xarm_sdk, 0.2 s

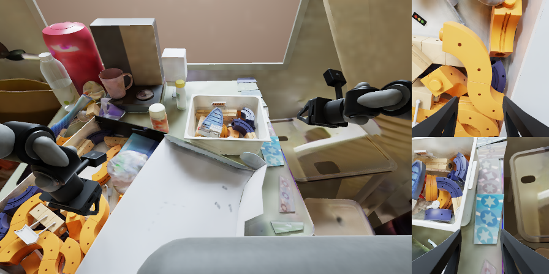R 522 -241 224, 66 24 -71, 10 -97 -24, 40. L 290 350 125, 0 0 -100, -24 -97 0, 45. Base. Camera 63 62 608, 70 -1 -71, -1 -100 1
right.set_servo_cartesian([521.8, -240.6, 224.0, -161.2, -41.4, -7.0])
right.set_gripper_position(382)
left.set_servo_cartesian([289.8, 349.9, 125.5, -179.9, -0.3, -13.9])
left.set_gripper_position(427)
base.move(0.0, 0.0, 0.0)

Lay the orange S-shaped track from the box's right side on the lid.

right.set_servo_cartesian([522.1, -240.4, 224.1, -161.3, -41.4, -6.9])
right.set_gripper_position(393)
left.set_servo_cartesian([288.0, 352.7, 125.8, -179.8, -0.2, -13.5])
left.set_gripper_position(423)
